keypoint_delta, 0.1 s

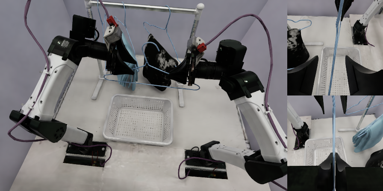R 104 429 378, -96 17 23, 23 -2 97, 4. L -34 420 412, 98 21 -7, -6 -3 -100, 54. Camera 846, 2 83 55, 100 -2 0

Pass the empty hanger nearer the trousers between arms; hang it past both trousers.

R528503476516527543521528532 L480482486516497549483494557
